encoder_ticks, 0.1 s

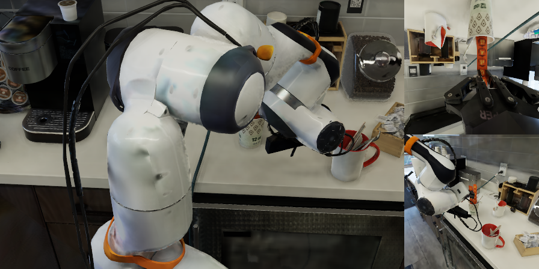R joints -25 -1 -4 -136 107 126 -138, 605 -150 216, 88 40 -27, -41 91 0, 17. Camera -465 -130 901, 78 10 -62, 11 -99 -2
1766,2038,2003,500,3270,3482,478,17

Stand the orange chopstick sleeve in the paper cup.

1767,2048,2003,504,3265,3480,479,44
